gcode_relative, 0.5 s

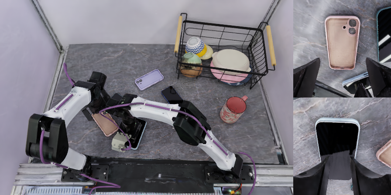R 177 111 42, -27 8 -96, 30 95 -1, 37. L 262 260 82, 22 19 -96, 62 -78 -1, 85. Camera -168 12 973, 50 3 -87, 1 -100 -3

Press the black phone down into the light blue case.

T1 G91 G1 X-0.3 Y-0.4 Z-9.4 A0.0 B0.0 C0.0 S36.8
T2 G91 G1 X0.0 Y0.0 Z0.0 A0.0 B0.0 C0.0 S84.8
